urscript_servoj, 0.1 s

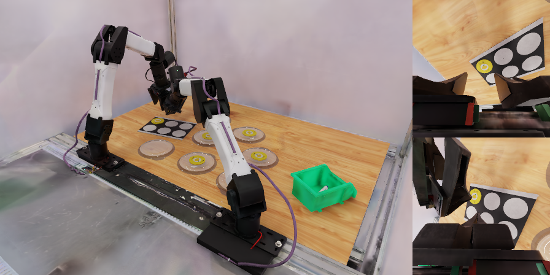R joints 57 151 135 -21 0 39, 347 280 79, 42 68 -60, 45 -74 -51, 0. L joints 8 111 86 -50 2 25, 387 365 80, 24 -1 -97, -30 -95 -7, 73. Camera -532 -560 621, 71 51 -49, 59 -81 0
servoj([0.9975, 2.6295, 2.3491, -0.3653, 0.0029, 0.6778]) # right
rq_move(255) # right
servoj([0.1313, 1.9388, 1.4978, -0.8794, 0.0418, 0.4437]) # left
rq_move(39) # left

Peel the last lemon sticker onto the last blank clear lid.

servoj([1.0008, 2.6805, 2.3765, -0.4019, 0.0128, 0.6414]) # right
rq_move(254) # right
servoj([0.1399, 1.9963, 1.4468, -0.8533, 0.0600, 0.4661]) # left
rq_move(37) # left
